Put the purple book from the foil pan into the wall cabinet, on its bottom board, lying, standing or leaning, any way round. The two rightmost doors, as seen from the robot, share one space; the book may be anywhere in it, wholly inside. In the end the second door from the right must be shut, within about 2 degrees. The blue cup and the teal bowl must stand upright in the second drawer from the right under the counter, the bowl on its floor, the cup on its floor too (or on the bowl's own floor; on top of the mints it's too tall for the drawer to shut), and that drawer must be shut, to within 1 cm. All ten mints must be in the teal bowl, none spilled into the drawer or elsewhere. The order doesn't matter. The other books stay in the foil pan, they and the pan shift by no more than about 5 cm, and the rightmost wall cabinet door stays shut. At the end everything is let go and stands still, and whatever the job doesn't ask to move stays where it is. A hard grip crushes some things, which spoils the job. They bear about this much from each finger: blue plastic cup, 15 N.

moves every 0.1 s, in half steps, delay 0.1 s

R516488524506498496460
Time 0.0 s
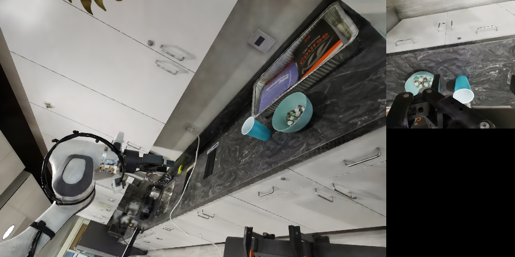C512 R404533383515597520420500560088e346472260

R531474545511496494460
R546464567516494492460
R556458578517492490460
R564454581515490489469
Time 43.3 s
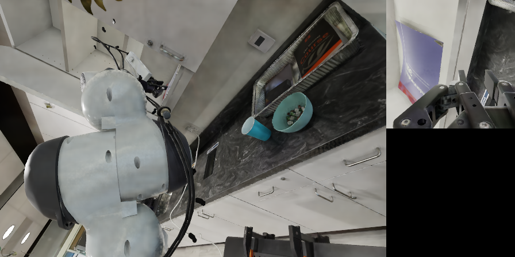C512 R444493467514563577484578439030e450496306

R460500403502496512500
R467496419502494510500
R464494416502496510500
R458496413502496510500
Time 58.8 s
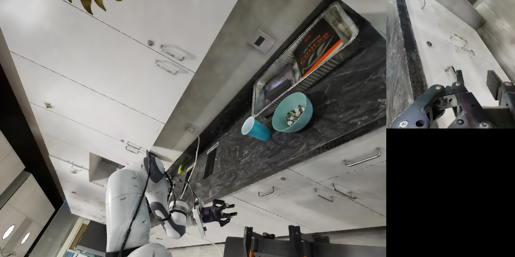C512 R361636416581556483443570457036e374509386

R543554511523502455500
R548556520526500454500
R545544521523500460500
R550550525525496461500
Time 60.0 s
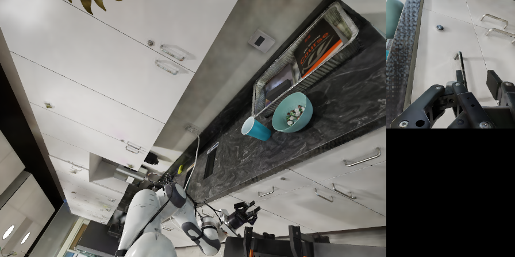C512 R374661424597523501478593472036e355543386

R526504511515494485500
R525502508514496486500e482522490
R523500507512496486500e480520490
R521500507514496488500
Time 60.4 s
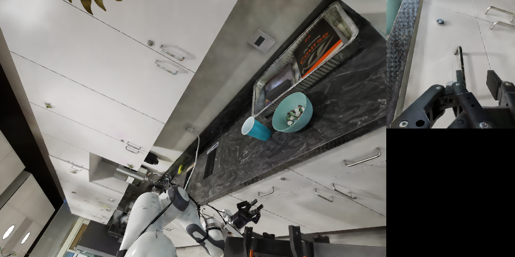C512 R377663426598519506483595474036e353547384

R519506501513498490500
R517506496509500493500
R518504494509502495500
R516502492508502497500
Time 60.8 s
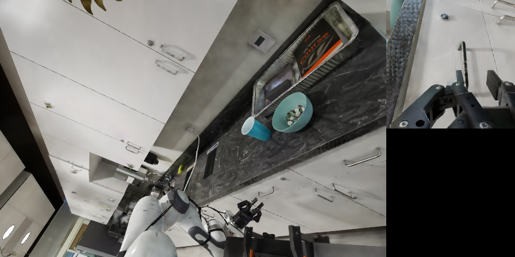C512 R377664428598515509488596475036e350549383

R516498494508502497500
R514496493507502499500
R514496493507502499500
R514498493507502499500
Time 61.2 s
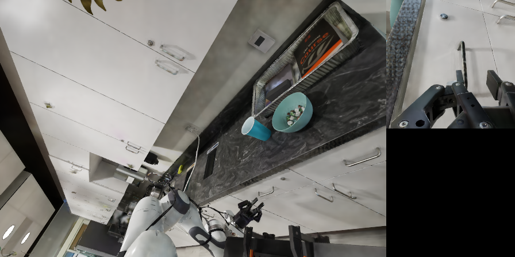C512 R378664428599515509488596477036e350550383

R512498492
R508498490
R506496492
R504496495
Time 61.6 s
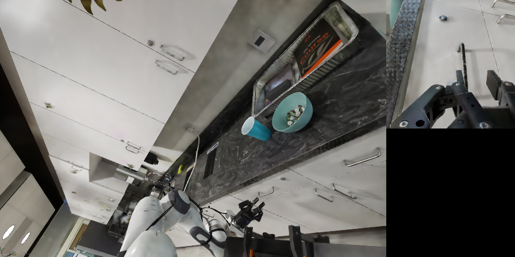C512 R379665428599514509488597479036e350550383

R501494498
R500494500
R497494501
R497494501
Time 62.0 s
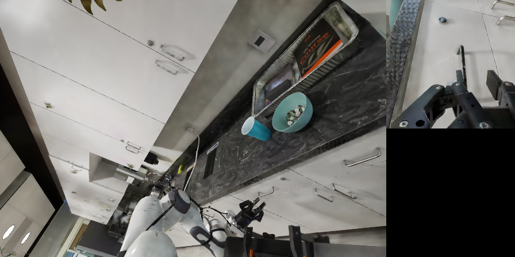C512 R380665427599514508488597479036e351550383

R497494501
R497494501
R499496502
hold
hold
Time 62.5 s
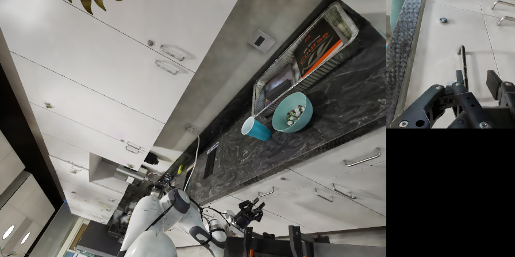C512 R379664427599514508488597479036e351550383

hold
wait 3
R516500509
R530500517
R540500523
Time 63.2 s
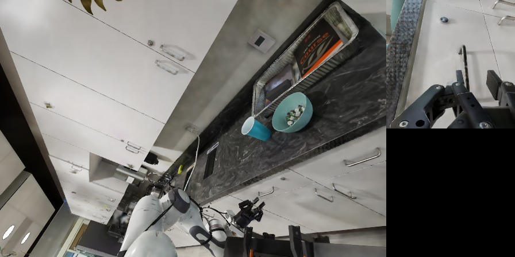C512 R380664427599514509488597479036e351549383

R546502526
R536502522
R525506517
R512508514495498502464e488496497
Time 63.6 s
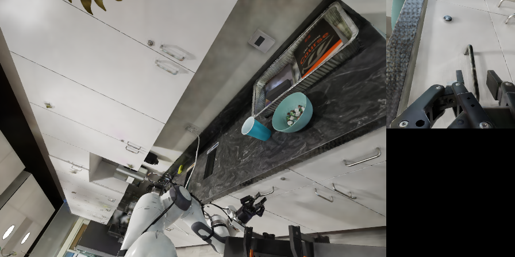C512 R386663430599512507489598481036e354549384

R504510512495496502464e484496496
R501508509495496502466
R495506507495498502476
R493506506495498502485
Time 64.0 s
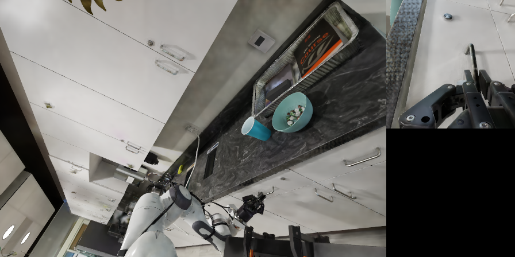C512 R387663430599513508489598481012e355549384

R495502507496498500492
R495502507496498500492
R495502507497498501492
R495502507
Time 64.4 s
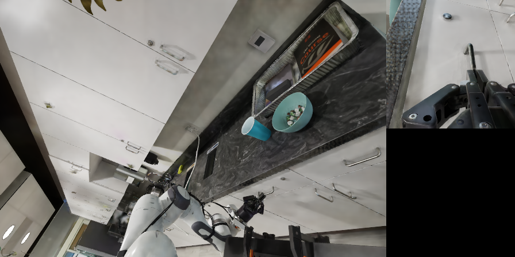C512 R387664430599513508489597480008e353549384

R495502507
R495502507
R495502507
R483502484
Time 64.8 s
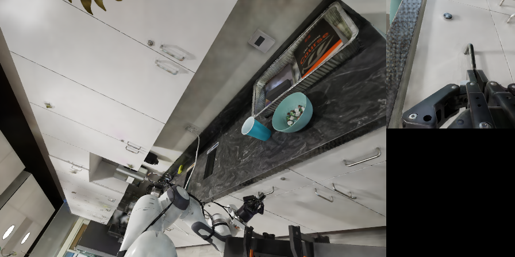C512 R387664430599513508489597479008e353548384

R472502462
R458502435
R444502410
R435502391
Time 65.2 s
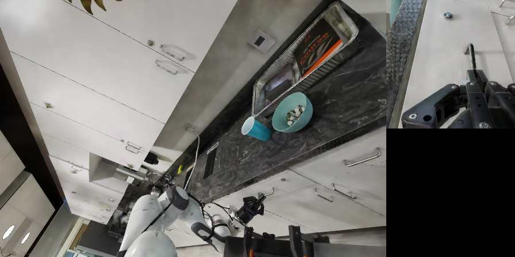C512 R386664428599513509490597478008e352548384

R443502407
R441502402
R441502402
R438502398e467488491
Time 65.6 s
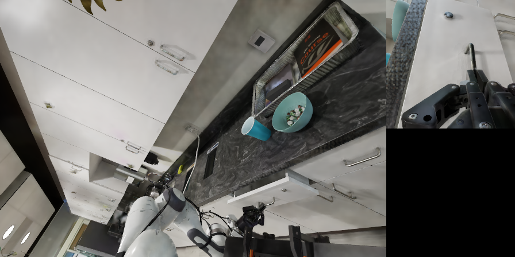C512 R380664417599512509490597477008e349546383

R446502410e468490489
R442502404
R441502402
R438502398505502504492
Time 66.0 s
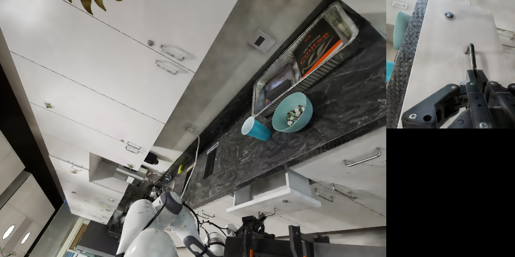C512 R375664406599512509490597477008e344544382

R446502412505502504492
R445500408505502504492
R445500408506502502492
R444500410506502502492e468502482
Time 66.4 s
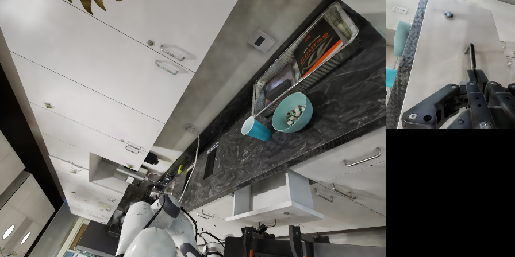C512 R369664395599513509490597476008e341544380

R448500416506502502492e466502482
R452500424506502502492
R458500435506502502492
R464500446507502503492
